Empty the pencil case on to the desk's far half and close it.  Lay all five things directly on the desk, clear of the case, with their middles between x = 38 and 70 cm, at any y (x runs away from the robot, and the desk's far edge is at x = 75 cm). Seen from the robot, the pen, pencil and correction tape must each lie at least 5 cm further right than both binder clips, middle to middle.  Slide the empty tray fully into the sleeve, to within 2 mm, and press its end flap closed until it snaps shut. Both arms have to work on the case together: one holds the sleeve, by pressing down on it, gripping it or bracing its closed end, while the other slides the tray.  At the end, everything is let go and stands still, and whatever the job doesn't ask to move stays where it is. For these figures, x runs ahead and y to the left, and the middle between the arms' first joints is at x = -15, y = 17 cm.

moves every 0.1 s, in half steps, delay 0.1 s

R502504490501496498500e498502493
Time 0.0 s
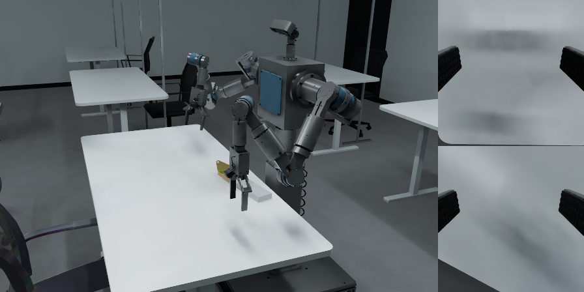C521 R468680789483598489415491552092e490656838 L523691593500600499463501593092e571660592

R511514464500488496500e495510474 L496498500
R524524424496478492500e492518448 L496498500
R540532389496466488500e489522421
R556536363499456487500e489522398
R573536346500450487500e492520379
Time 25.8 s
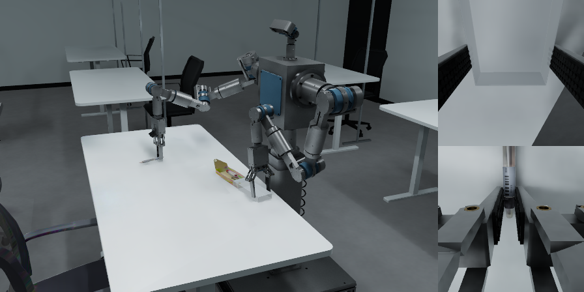C521 R424718780501600500442501581011e483654822 L551718670509599487585499552073e589682653

R500506500500500500514e508510490
R503502499500502500514
R500500500500500500512
hold
hold
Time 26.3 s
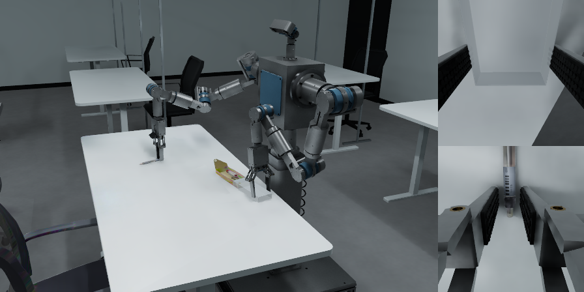C521 R424719780501600500442501581022e483655821 L551718670509599487585499552073e589682653

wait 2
R500488500
R500476500
R501472498
R501474498
R501476492500500500495
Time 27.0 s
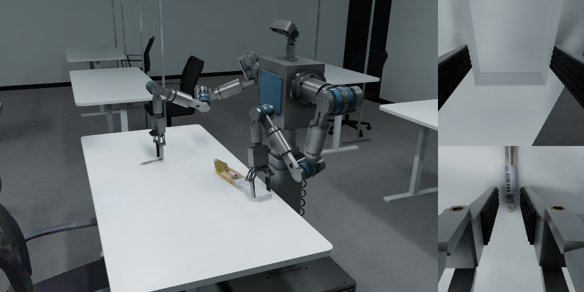C521 R424714780501600500442501581022e482653820 L551718670509599487585499552073e589682653

R501478485500500500495e498500478
R502476484e499500474
R503478482
R502478484
R503480486
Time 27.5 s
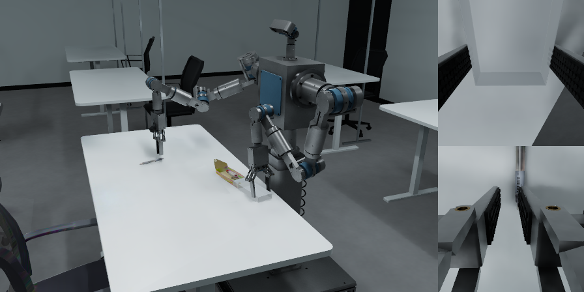C521 R425708776501600500442501581018e481652816 L551718670509599487585499552073e589682653

R503480486
R502480484
R501484485e501502475
R500494494e504506482
hold
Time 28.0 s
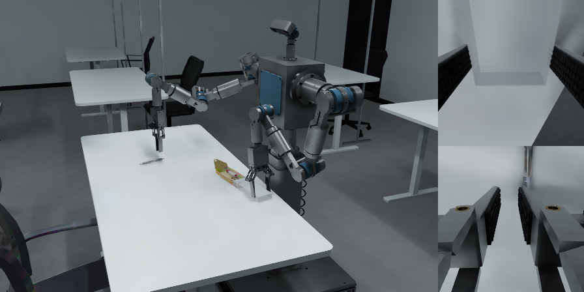C521 R425703773501600499442501581018e480651812 L551718670509599487585499552073e589682653

hold
hold
R510498485500494500500e504504495
R542496445498478499500e508510479
R587492398498454499500e515520461
R634490366498432499500e523526445
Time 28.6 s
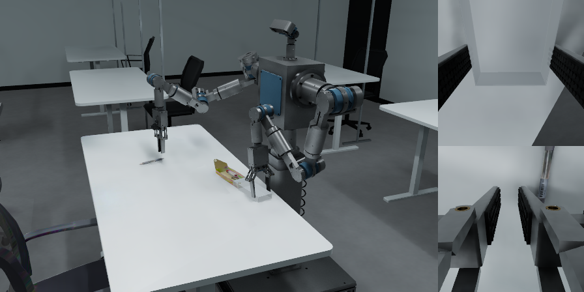C521 R434702762501600499429501570018e482653806 L551718670509599487585499552073e589682653

R676488357496416499500e532530433
R709486369497406497500e539532425
R727486397499402497500e544530423
R725486431500402500500e547526426
R704486463501408503500e549522433
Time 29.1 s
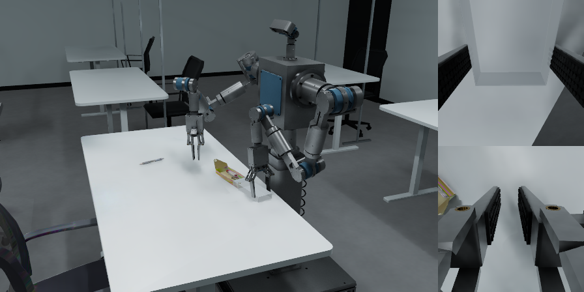C521 R488699731503600499400503492018e491660790 L551718670509599487585499552073e589682653

R669486489500420504500e543516443
R625490504500438504500e535512458
R570494507499464502500e522508476
R525498503500486500500e508502490
R504500500
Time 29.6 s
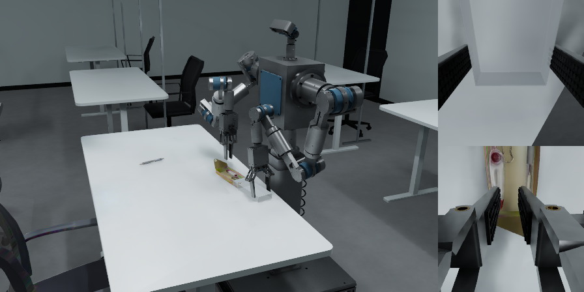C521 R516696731500600500415500448018e499663779 L551718670509599487585499552073e589682653

hold
hold
hold
R502506501
R502512501
R500520500
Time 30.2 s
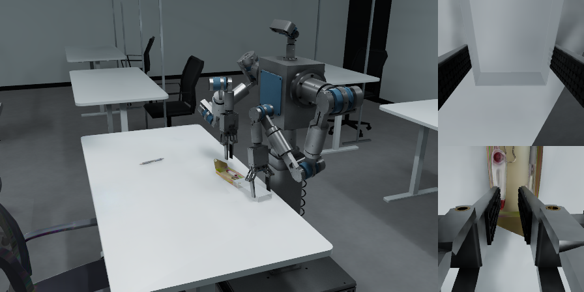C521 R516698731501600501415501447018e499663781 L551718670509599487585499552073e589682653

R500526500e487502523
R501522503e483498522
R499522502
R500526500
R502522501
